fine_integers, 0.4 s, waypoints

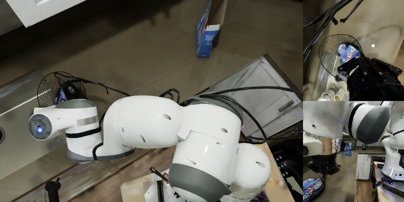R 425 411 100, 42 -14 -90, -82 -49 -30, 4. Camera 33 228 1068, 34 -10 -94, -28 -96 0
42483,41141,10002,-25453,15293,-6710,427

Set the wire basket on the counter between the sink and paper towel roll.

50585,26297,11994,-24685,17037,-6861,15
